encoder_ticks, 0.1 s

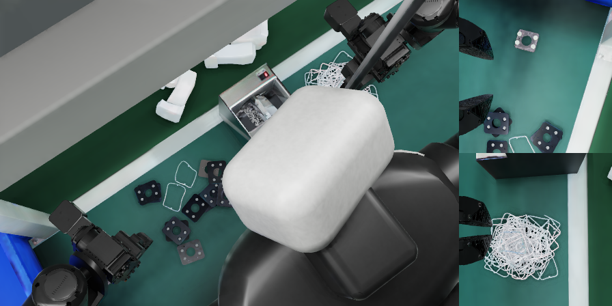R joints -81 -89 108 -129 -134 41 -55, 228 -326 105, 0 0 -100, 0 -100 0, 11. L joints -75 86 -114 -140 140 9 65, 202 264 87, -1 -1 -100, 27 -96 0, 51. Camera 73 110 1128, 19 -13 -97, -57 -82 0
1121,1033,3281,584,518,2510,1425,11,1189,3021,751,461,3641,2152,2783,51

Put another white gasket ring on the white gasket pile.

1119,1033,3279,583,515,2511,1423,11,1189,3021,751,461,3641,2152,2783,51
